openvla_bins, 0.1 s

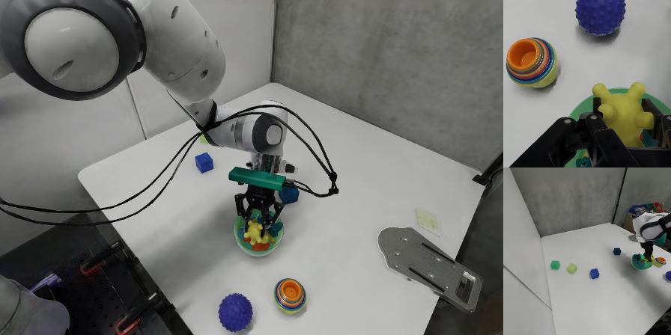R 9 174 715, -14 98 15, -93 -19 33, 43. Camera 750, 2 -72 -69

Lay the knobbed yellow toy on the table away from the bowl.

140 129 125 127 132 124 10
